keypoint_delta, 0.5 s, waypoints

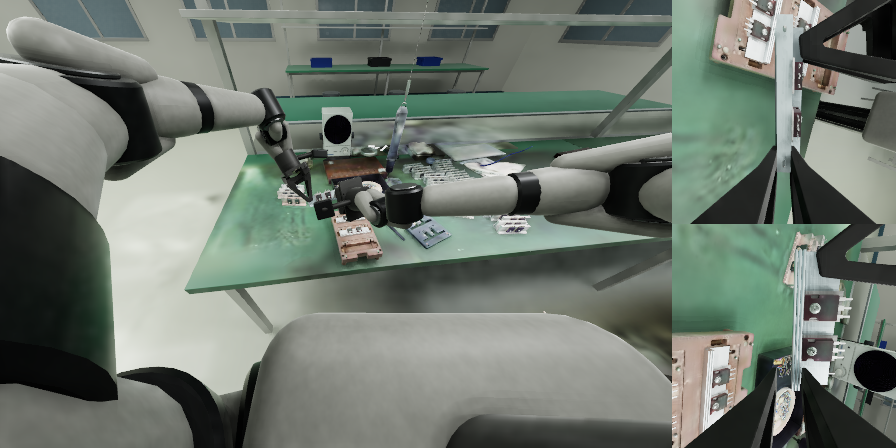R 7 346 434, -46 57 68, -25 -82 52, 18. L -78 336 432, 46 80 -38, 35 -56 -75, 9. Base. Camera 475, 0 72 70, 100 0 0

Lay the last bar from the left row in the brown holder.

R497500503495485510504514491 L500501500497505505503495492 B500500500
